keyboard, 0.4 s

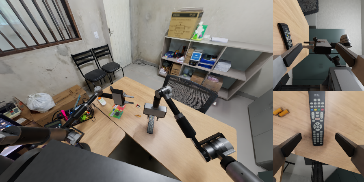R 130 657 378, 1 100 4, 97 0 -25, 68. L -38 560 489, 97 0 -23, 0 -100 0, 68. Base. Head 14 43. Camera 767, 0 68 73, 100 0 0

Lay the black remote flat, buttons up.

esc
